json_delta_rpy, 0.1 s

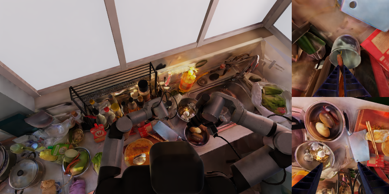R 321 -231 289, 0 0 -100, -50 86 0, 69. L 468 33 87, 20 19 -96, -92 38 -12, 10. Camera 40 55 1202, 46 -1 -89, -5 -100 -2

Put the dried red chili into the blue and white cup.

{"right": {"grip": 0.68}, "left": {"position": {"x": 0.2, "y": 0.0, "z": -5.1}, "rotation": {"roll": 0.5, "pitch": -0.2, "yaw": -0.1}, "grip": 0.07}}
